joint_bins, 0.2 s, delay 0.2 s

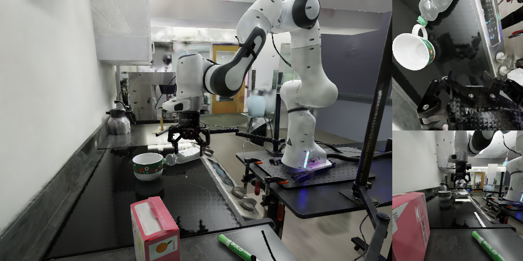R joints 11 12 0 -126 -2 138 -54, 543 100 136, 1 -3 -100, -91 40 -2, 88. Camera 669 810 418, -20 -95 -25, -98 21 0

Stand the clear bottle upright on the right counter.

118 138 119 136 132 130 137 254
